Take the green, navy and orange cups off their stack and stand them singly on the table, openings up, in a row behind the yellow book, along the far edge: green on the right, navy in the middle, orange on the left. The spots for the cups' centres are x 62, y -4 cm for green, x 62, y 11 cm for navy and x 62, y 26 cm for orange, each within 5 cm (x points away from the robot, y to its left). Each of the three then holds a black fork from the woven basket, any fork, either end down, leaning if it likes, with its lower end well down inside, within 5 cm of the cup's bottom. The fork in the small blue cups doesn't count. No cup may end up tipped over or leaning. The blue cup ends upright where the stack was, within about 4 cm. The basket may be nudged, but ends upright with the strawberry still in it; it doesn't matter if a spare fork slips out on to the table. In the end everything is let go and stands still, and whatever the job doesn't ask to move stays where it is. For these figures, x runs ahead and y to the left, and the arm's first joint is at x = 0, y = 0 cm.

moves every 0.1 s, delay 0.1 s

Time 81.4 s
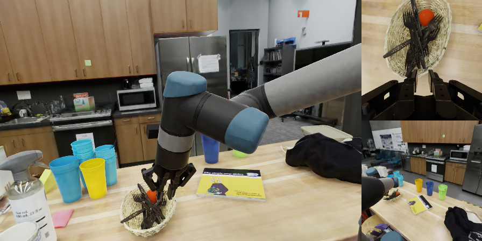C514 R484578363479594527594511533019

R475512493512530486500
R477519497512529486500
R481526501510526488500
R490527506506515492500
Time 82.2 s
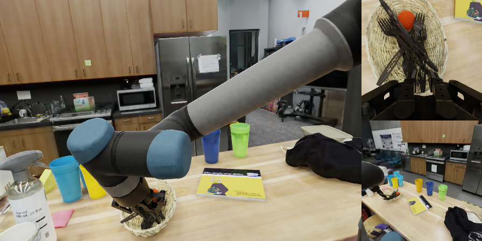C514 R474591364517587546598488487019

R504514507
R503509504
R502506502
R501504501
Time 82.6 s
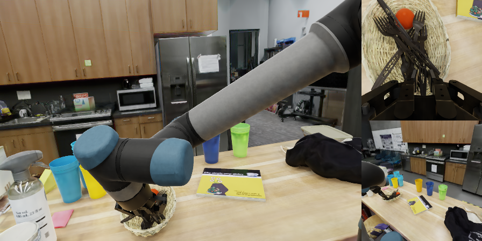C514 R475594366517587546598488487019

R501504501
R501503500
R501503500
R501502500
hold
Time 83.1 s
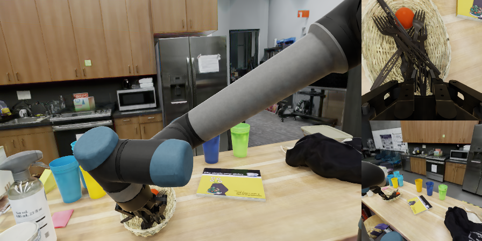C514 R475595366517587546598488487019

hold
hold
R500500500500500500481
R500500500500500500481
R500500500500500500482
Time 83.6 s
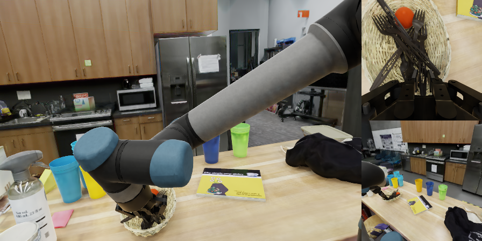C514 R475595366517587546598487487014

R500500500500500500489
R501495501495500500489
R501490503490500501489
R499484493489504502490
